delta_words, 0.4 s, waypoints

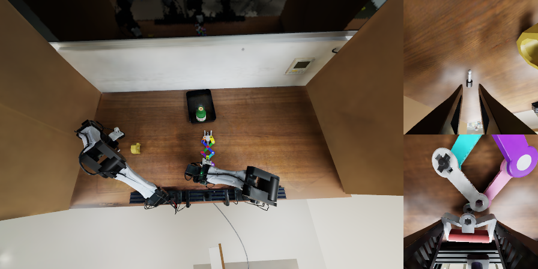R 8 890 71, 0 100 2, 100 0 -5, 76. L -552 854 244, -7 99 -11, 87 0 -49, 28. Camera 910, -1 93 37, 100 1 0

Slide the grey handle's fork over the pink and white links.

R right 8 away 9 ccw 1 close 41 L right 0 close 1
